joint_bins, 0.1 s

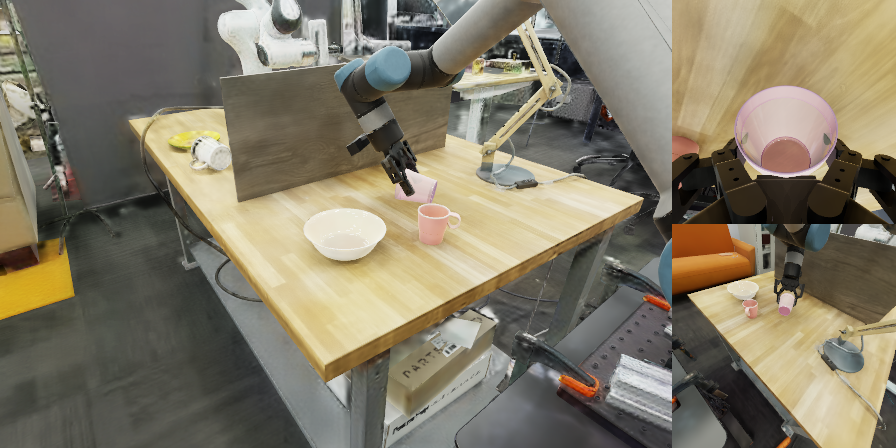R joints -192 -41 75 -98 -112 -36, 629 -83 50, -48 -28 -83, 50 -87 0, 65. Camera 26 574 441, 71 -51 -49, -59 -81 -2

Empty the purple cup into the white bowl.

128 128 128 128 128 128 77
